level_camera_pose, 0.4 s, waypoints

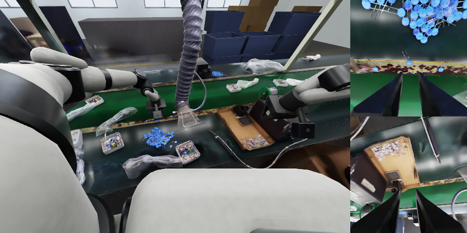R 355 303 291, 0 96 29, -100 0 2, 26. L -102 468 457, 0 100 2, -98 0 -22, 27. Base. Camera 529, 0 72 69, 100 -1 0
R589576323500596529400500502026 L475617364500600502402500478027 B500500500

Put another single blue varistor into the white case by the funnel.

L474629365499600499402499479027
